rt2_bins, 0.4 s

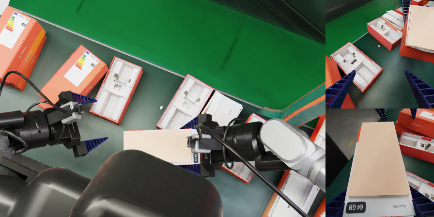R 237 -32 119, -33 73 -60, 91 41 0, 91. L 222 195 132, 53 -64 -55, -76 -64 2, 102. Camera 123 -25 1175, 18 7 -98, 38 -92 0

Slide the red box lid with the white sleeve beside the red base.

0 138 152 124 128 128 128 57 123 127 135 144 146 89 0
